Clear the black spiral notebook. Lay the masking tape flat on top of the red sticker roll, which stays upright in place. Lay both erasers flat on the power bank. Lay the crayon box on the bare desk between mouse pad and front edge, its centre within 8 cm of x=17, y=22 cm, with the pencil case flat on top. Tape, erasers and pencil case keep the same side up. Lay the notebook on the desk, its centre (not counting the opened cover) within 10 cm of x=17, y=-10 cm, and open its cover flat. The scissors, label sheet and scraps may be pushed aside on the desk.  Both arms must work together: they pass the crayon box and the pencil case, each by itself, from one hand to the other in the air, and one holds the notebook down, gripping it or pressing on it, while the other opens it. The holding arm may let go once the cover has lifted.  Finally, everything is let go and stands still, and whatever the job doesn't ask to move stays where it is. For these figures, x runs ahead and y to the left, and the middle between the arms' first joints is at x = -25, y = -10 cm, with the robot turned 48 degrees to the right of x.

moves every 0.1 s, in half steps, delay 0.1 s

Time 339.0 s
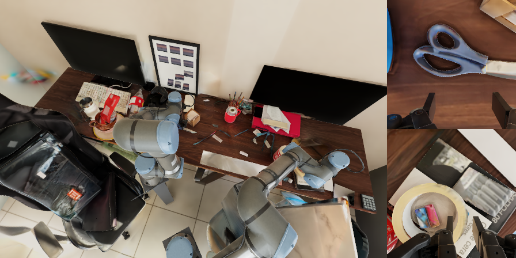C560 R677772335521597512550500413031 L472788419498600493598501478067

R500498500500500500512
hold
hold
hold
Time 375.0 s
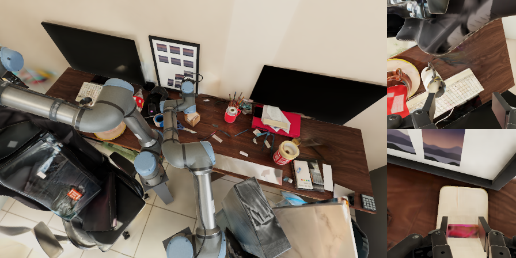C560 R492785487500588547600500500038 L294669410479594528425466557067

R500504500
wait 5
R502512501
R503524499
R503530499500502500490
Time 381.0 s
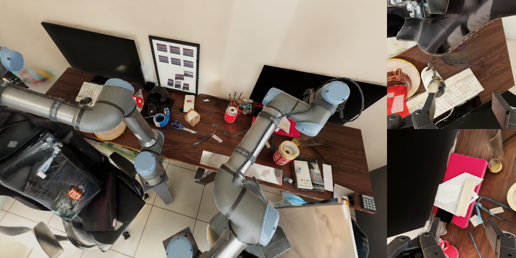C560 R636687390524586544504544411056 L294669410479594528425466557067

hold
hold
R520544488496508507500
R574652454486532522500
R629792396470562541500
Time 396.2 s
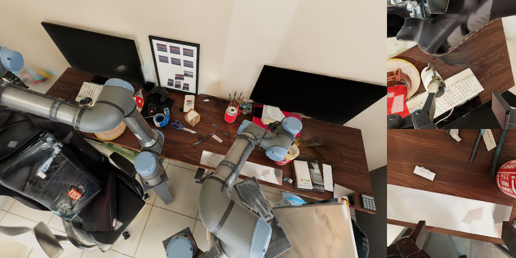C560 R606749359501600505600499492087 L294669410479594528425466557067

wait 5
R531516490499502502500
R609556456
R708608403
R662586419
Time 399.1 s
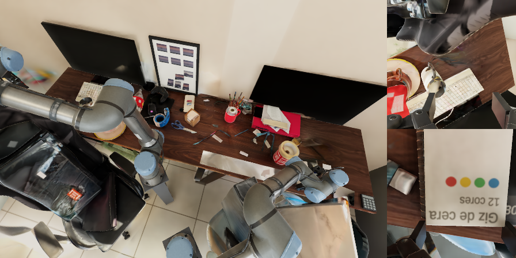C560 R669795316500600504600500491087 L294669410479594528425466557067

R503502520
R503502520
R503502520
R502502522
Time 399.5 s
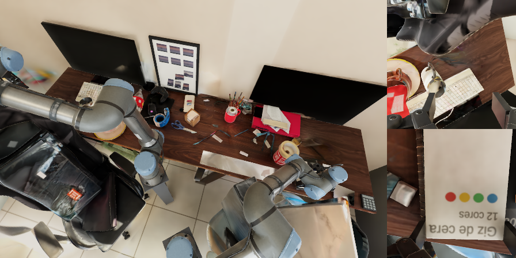C560 R670795319500600504600500491087 L294669410479594528425466557067

R503502520
R503502520
R503502520
R502502513499502502460
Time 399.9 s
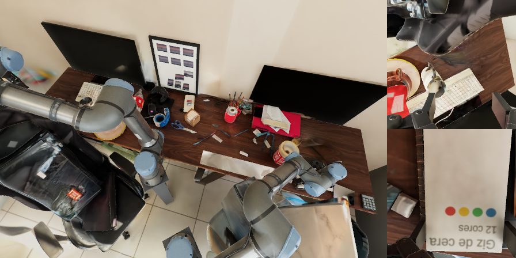C560 R670795323500600504600500491087 L294669410479594528425466557067

R502502505497502501460
R500502500500500500460
R497498498498500499460
R498498499500500500460
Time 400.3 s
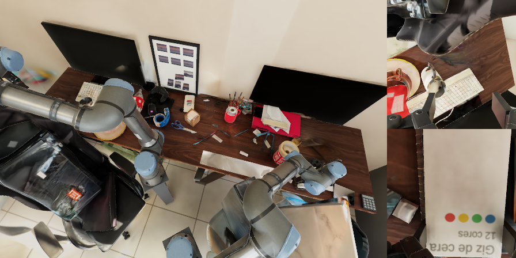C560 R670795324500600504600500490082 L294669410479594528425466557067

R499498497500500500460
hold
hold
hold
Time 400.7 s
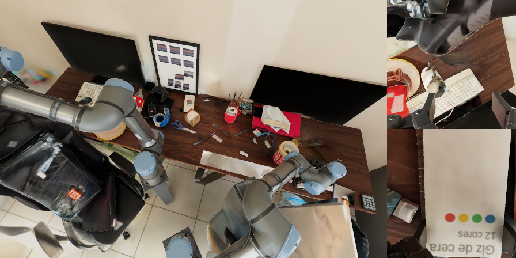C560 R670795324500600504600500490082 L294669410479594528425466557067

hold
R500490500
R500482500
R500476500
R502472501
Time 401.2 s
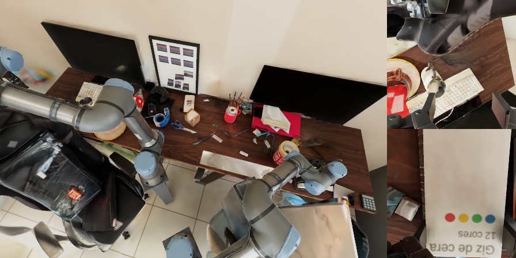C560 R670794324500600504600501490082 L294669410479594528425466557067

R502470501
R502466501
R502466501
R502466501
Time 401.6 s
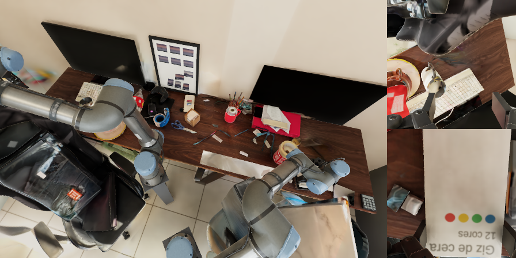C560 R670788324500600504600501490082 L294669410479594528425466557067

R500478500
R500490500
hold
hold
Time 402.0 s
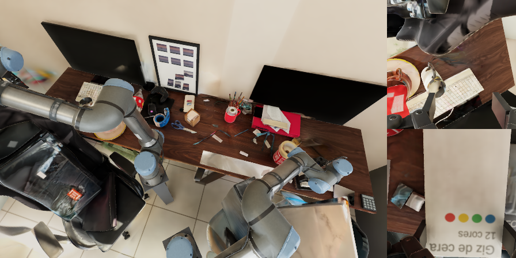C560 R670785324500600504600500490082 L294669410479594528425466557067

hold
R502444517502504497490
R499338547510510490490
R494294556517512486490
R493364537512508491490
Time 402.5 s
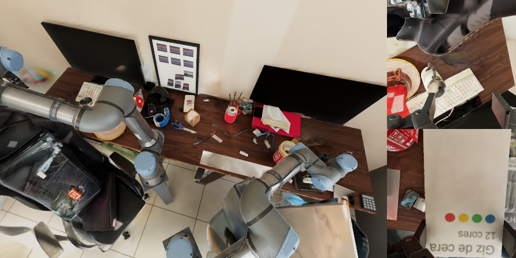C560 R670769329504600507599497487082 L294669410479594528425466557067

R497462510
hold
hold
hold
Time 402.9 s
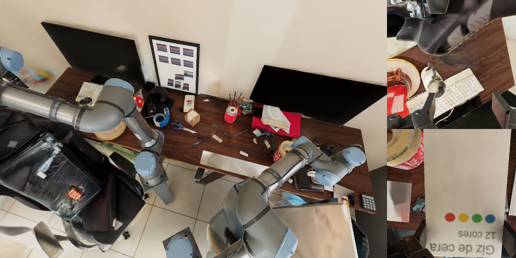C560 R669757332507599511599495484082 L294669410479594528425466557067

R483498518500496500490
R433488568499484502490
R357474629497466501490
R280460677496450503490
R339472621497464501490
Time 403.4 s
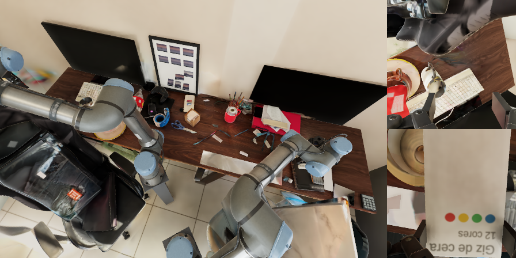C560 R652755347504599510600496498082 L294669410479594528425466557067

R305470620496460503490
R247470620496448503490
R276472606497454501490
R273476575497454501490
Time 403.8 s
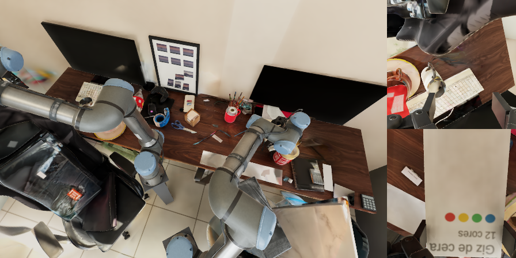C560 R611750371500600508596498528082 L294669410479594528425466557067

R243480558496448500490
R277482547497454501490
R307488518497460501490
R313494503497460501490
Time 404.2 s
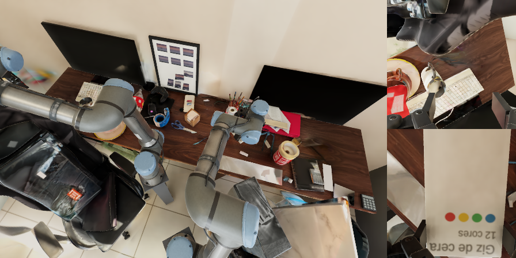C560 R571747380498600506585499553082 L294669410479594528425466557067

R282492497496454500490
R371496490497472501490
R445498492498488499490
R489500496
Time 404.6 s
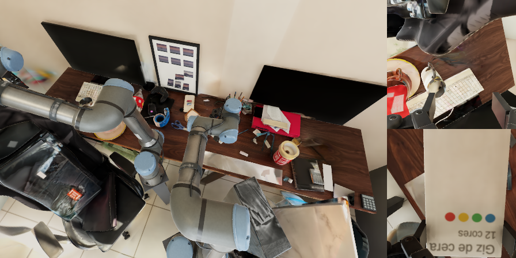C560 R541746380496600503571500571082 L294669410479594528425466557067

hold
hold
hold
L516508513499506497500
L554530551496522491500
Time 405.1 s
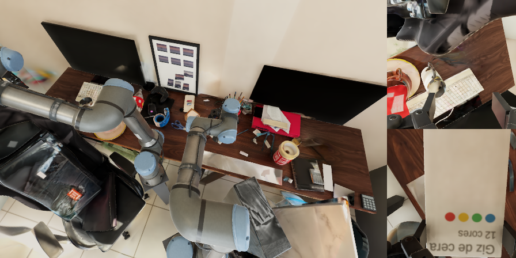C560 R540746379497600503570500571082 L294669411480594528425466557067

L615560598489544483500
L678586636484566475500
L734600647479584468500
L780606635478598462500
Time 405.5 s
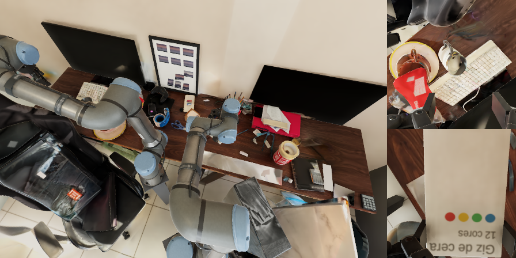C560 R540746379497600503570500571082 L317681429500597525443480579067

L690566578484566475500
L704562554484568475500
L738564537482580471500
L707554531484568475500
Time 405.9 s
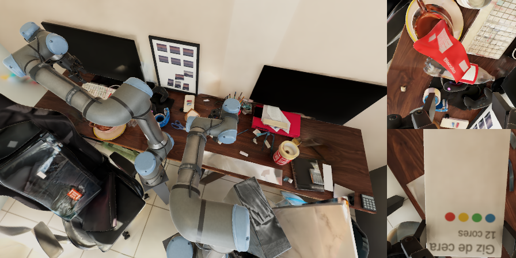C560 R540746379497600503570500571082 L358695445526596506486497599067

L689542502486564476500
L697538484483566472500
L738542468480582466500
L675526460482562474500
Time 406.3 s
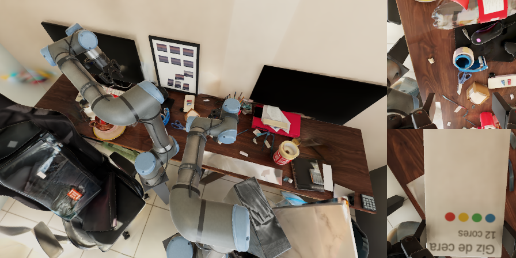C560 R540746379497600503570500571082 L399704446540589480533506594067

L604514469488540484500
L545506484495518493500
L512502495
hold
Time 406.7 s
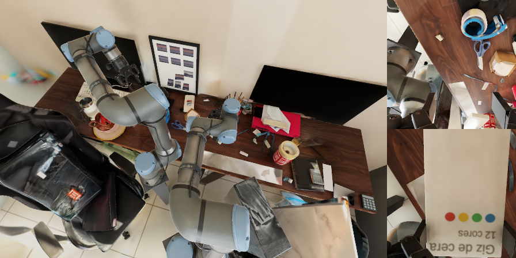C560 R540746379497600503570500571082 L417707441542583464555508583067

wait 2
L512502502
L545512509503502504500
L594526516503504506500
L645540515506508510500
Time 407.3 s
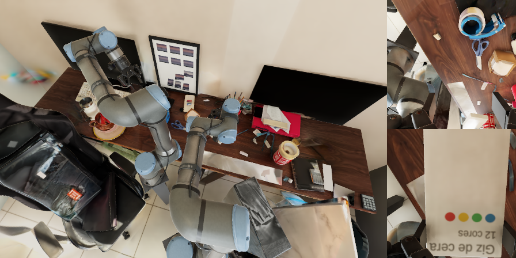C560 R540746379497600503570500571082 L422708442541584465555508583067

L687550506506510510500
L719558485508512511500
L736562458510512508500
L744564428510512506500
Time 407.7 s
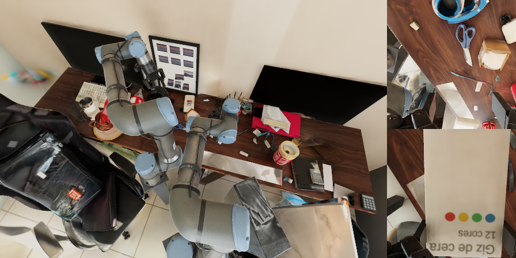C560 R540746379497600503570500571082 L457718442533588466560508580067

L737564399510514503500
L721562374509514500500
L693558358508512498500
L661550354506510497500
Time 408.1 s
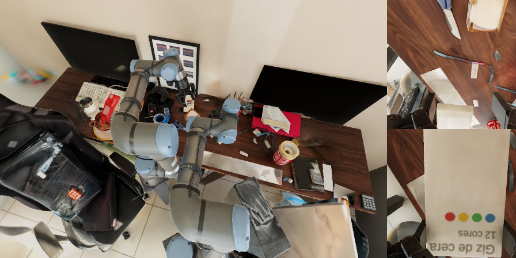C560 R540746379497600503570500571082 L499730423529591469566504575067

L623542365504510497500
L586532390502508497500
L551520430501506498500
L522508469
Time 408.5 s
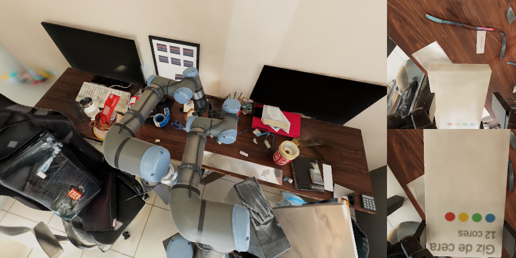C560 R540746379497600503570500571082 L521737400529591470571501571067

L507502492
hold
hold
hold
L497504501498500499521
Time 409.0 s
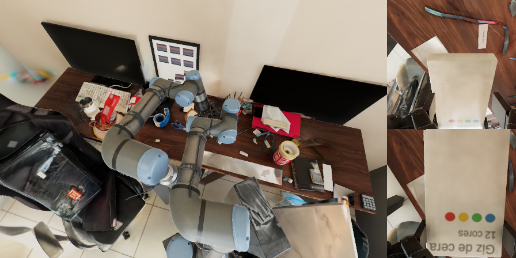C560 R540746379497600503570500571082 L523737397529591470571501570067

L497506501499500497521
L496508503499500497520
L498508503499500497506
L498506503
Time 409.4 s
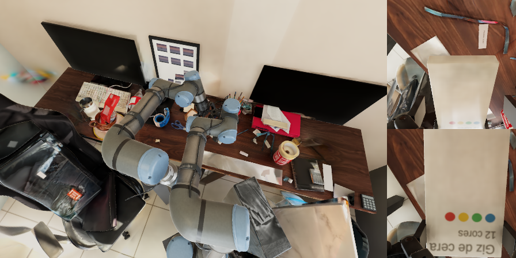C560 R540746379497600503570500571082 L523738398530590469571500570088

L498506503
L496504503
L496504503
L499504502
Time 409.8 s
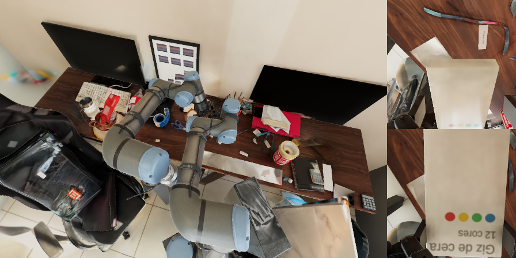C560 R540746379497600503570500571082 L522739398530590469571500570088

L500504500
L500506500
L500506500
L500506500
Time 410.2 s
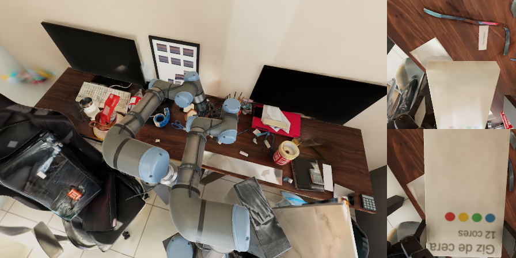C560 R540746379497600503570500571082 L522740398530590469571500570088

L500506500
L500506500
L500506500
L500504500
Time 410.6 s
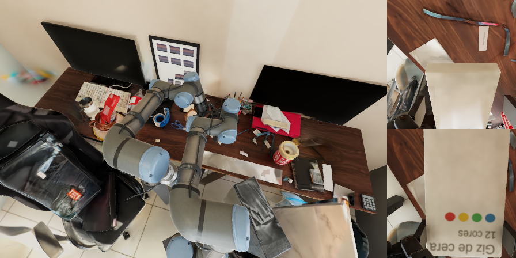C560 R540746379497600503570500571082 L522741398530590469571500570088

hold
hold
hold
L505512496
L511536488
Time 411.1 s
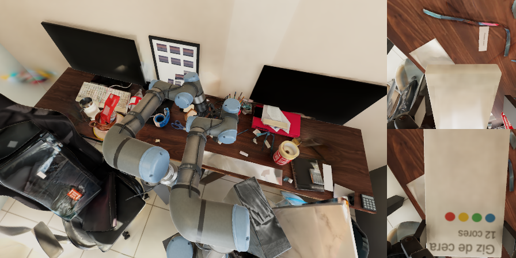C560 R540746379497600503570500571082 L522742398530590469571500570088

L516546484
L510530490
L505510496
L500500500
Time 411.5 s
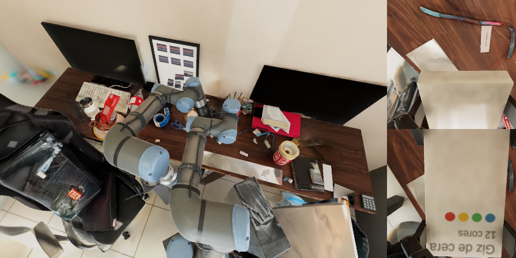C560 R540746379497600503570500571082 L524748396530590469571500570088

hold
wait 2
L500500500500498500460
L500500500500498500460
L500500500500500500460
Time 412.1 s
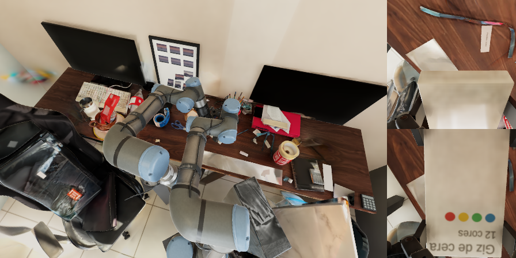C560 R541746379497600503570500571082 L524748396530590469571500570083

L500500500500500500460
L500500500500500500460
L500500500500500500460
hold
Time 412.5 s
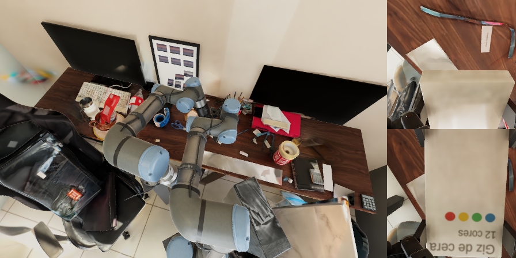C560 R541746379497600503570500571082 L524748396530590469571500570080

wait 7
R497500501500500500514
R497500501500500500506
R497500501500500500506
hold
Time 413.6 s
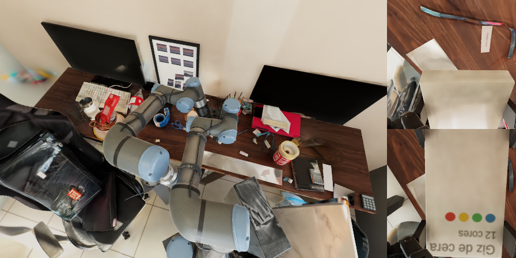C560 R540746379497600503570500571085 L524748396530590469571500570080

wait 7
R504490497
R505480496
R507470495
R507470495
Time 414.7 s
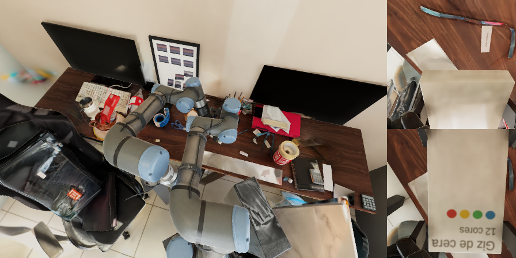C560 R541744379497600503570500571087 L524748396530590469571500570080

R507470495
R507472495
R504480497
R503490499
